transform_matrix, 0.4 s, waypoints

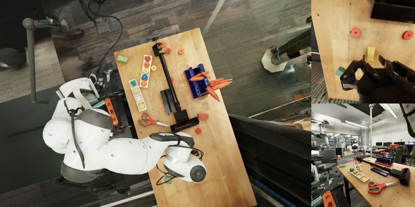R 508 -333 57, -1 -1 -100, 98 18 -1, 51. Camera 410 -55 1072, 1 6 -100, 97 -26 -1
matrix: -0.175 0.984 -0.008 0.508 0.984 0.175 -0.005 -0.333 -0.004 -0.009 -1.000 0.057; gripper: 0.051

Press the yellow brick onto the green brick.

matrix: -0.155 0.988 -0.006 0.510 0.988 0.155 0.003 -0.336 0.003 -0.006 -1.000 0.057; gripper: 0.052
